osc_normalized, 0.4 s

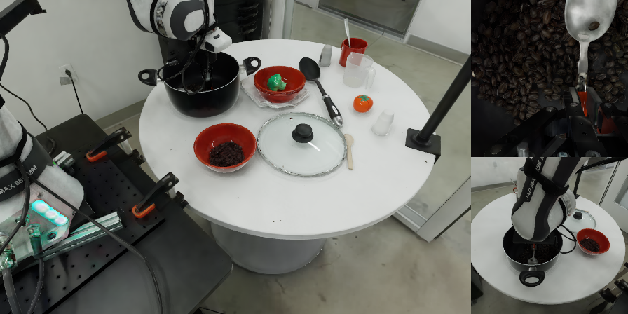R 550 168 26, 1 0 -100, 63 77 0, 13. Camera 69 -459 573, 45 48 -75, 70 -71 -4

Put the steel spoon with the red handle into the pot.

[-0.001, -0.001, 0.027, -0.004, 0.006, 0.003, -0.20]
